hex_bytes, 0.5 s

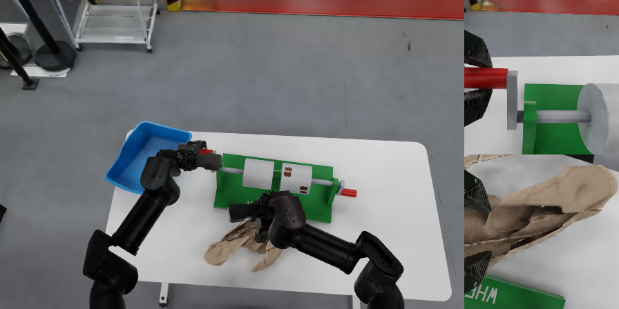R 50 1281 358, -21 98 -4, -17 1 99, 52. L -125 1211 617, 28 81 51, -10 55 -83, 27. Camera 1354, -2 89 45, 100 2 0

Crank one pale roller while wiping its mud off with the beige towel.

7FB808800800800800D9E7DB7E78B4800800800FFF
